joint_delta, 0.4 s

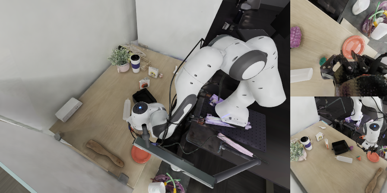R joints 24 42 20 -106 -3 149 9, 460 467 58, -9 18 -98, -48 85 20, 40. Camera 360 616 887, 24 -48 -85, -89 -45 0

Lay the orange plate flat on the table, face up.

R505504495513497486496501
